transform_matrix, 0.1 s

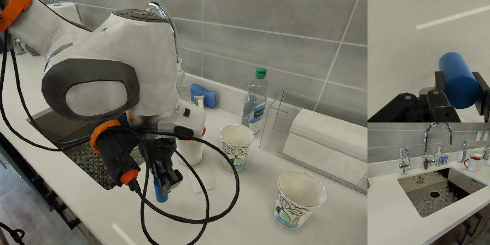R 401 -218 92, -4 1 -100, 27 96 0, 29. Camera 219 -460 498, 58 53 -62, 64 -76 -5
matrix: -0.963 0.266 -0.039 0.401 0.266 0.964 0.007 -0.218 0.040 -0.004 -0.999 0.092; gripper: 0.029

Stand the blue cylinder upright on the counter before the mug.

matrix: -0.973 0.232 0.001 0.389 0.232 0.973 0.002 -0.218 0.000 0.002 -1.000 0.072; gripper: 0.000
